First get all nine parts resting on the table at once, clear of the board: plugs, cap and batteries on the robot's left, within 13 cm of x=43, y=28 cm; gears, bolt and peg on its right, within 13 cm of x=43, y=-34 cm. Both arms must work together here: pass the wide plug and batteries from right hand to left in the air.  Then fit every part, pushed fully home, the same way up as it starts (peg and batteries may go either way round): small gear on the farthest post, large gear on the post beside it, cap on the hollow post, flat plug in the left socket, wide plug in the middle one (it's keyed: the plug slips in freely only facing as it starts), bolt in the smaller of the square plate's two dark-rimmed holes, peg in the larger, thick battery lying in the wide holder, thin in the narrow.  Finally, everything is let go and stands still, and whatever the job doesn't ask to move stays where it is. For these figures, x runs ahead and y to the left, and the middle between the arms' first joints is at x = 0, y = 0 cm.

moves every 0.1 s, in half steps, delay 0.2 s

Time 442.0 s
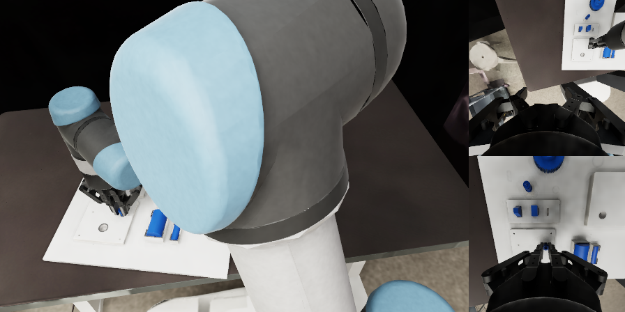C547 R438667365501600501599499488012 L378614338500600500599500488085

R500500500500500500515
R500500498500500500506
R500476498
R500454500
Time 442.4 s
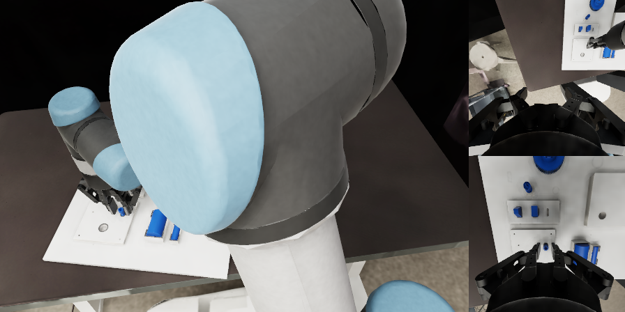C547 R438667366501600501599499488026 L378614338500600500599500488085

R541436508500500502512
R580436514500500502512
R631450525500500502510
R650468527
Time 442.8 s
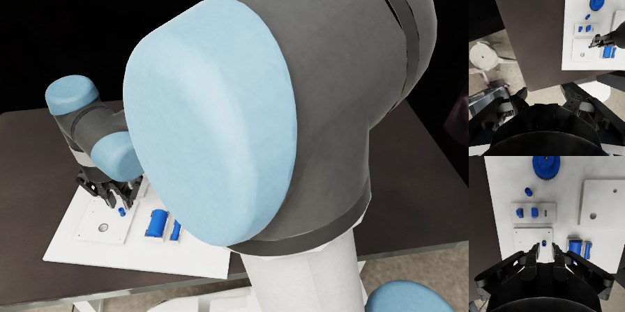C547 R441660366501600501599499488033 L378614338500600500599500488085

R668484529
R666486529
R666490529
R666492529
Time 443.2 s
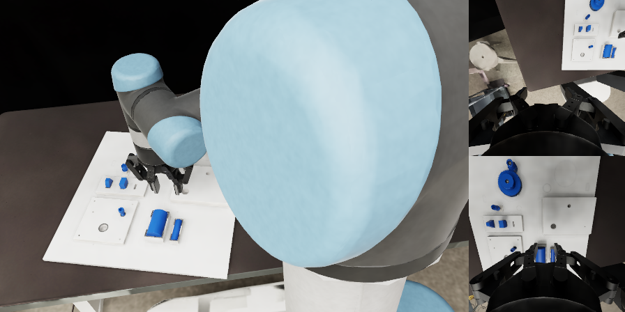C547 R468654371501600501599500488038 L378614338500600500599500488085

R666498529
R666500529
R666506529
R666506527
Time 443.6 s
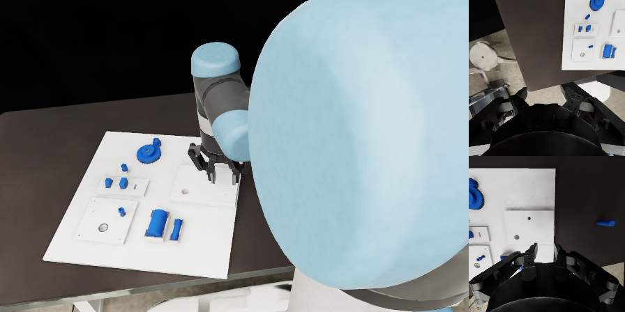C547 R498653376501600501599500488038 L378614338500600500599500488085

R657508526
R647508525
R606506517
R574504512
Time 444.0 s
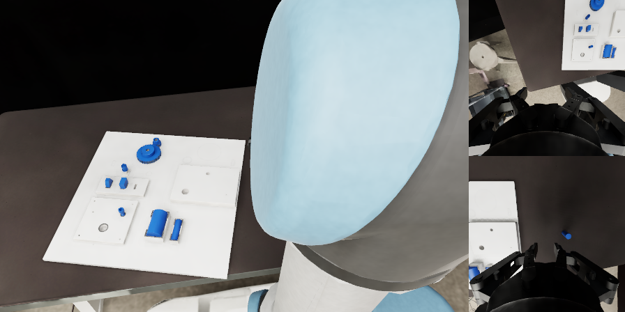C547 R527655381500600501599500488038 L378614338500600500599500488085

R529502505
R512500503
R498500498
hold
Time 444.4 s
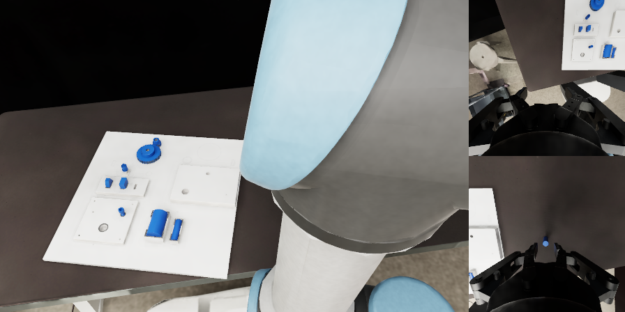C547 R540656383500600501599500488038 L378614338500600500599500488085

hold
R500512498
R500524498
R500540500
R500546500
R500540500
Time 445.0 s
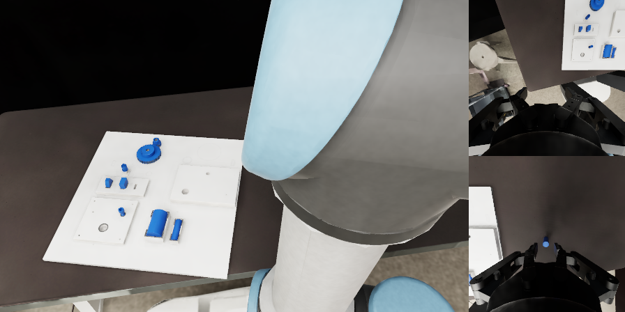C547 R540658383500600501599500488038 L378614338500600500599500488085

R500530498
R500516498498500500494
R500512498498500500494
R500506498498500500490
